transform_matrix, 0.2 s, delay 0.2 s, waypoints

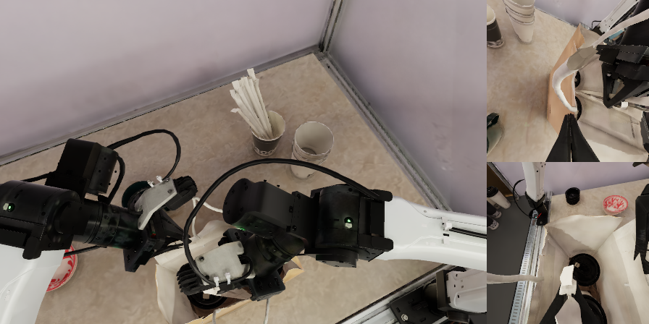R 198 16 242, -10 72 -68, 99 0 -15, 5. L 291 43 246, -33 -66 -68, -90 1 43, 2. Camera 153 -1 762, 39 -18 -90, -42 -91 0
right matrix: 0.111 0.989 -0.101 0.198 0.691 -0.004 0.723 0.016 0.714 -0.150 -0.684 0.242; gripper: 0.005
left matrix: 0.277 -0.903 -0.329 0.291 -0.754 0.008 -0.657 0.043 0.596 0.430 -0.678 0.246; gripper: 0.002

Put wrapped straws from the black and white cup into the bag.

right matrix: 0.113 0.990 -0.088 0.200 0.712 -0.019 0.702 0.018 0.693 -0.142 -0.707 0.206; gripper: 0.003
left matrix: 0.283 -0.902 -0.325 0.290 -0.751 0.002 -0.660 0.043 0.596 0.431 -0.677 0.246; gripper: 0.000
